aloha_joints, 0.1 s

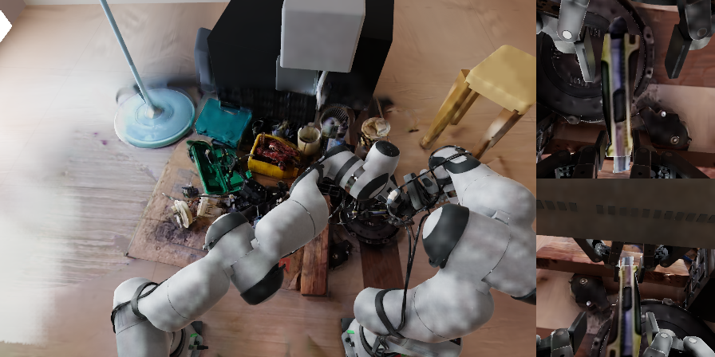R joints -25 2 -8 -137 38 103 -146, 379 -398 179, -3 75 -67, 100 2 -2, 65. L joints -69 51 20 -58 -19 103 39, 390 -320 164, -8 1 -100, -100 1 8, 30. Camera -101 10 1187, 54 0 -84, -2 -100 -1
[-1.204, 0.888, 0.345, -1.016, -0.330, 1.800, 0.688, 0.34, -0.440, 0.026, -0.147, -2.400, 0.657, 1.794, -2.543, 0.73]

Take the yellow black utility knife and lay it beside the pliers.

[-1.204, 0.888, 0.345, -1.016, -0.330, 1.800, 0.688, 0.00, -0.438, 0.042, -0.143, -2.409, 0.702, 1.837, -2.562, 0.72]
